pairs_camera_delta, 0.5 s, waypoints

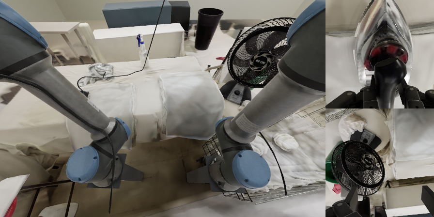R 548 -283 112, -1 11 99, -100 -1 0, 87. L -634 -105 730, 43 38 82, -12 -87 47, 31. Camera 660, -1 -57 -82

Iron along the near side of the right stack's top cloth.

R: grip=+1 | L: position x=-35 y=+5 z=-1 rotation rx=-0.5 ry=+0.3 rz=+0.3 grip=-31
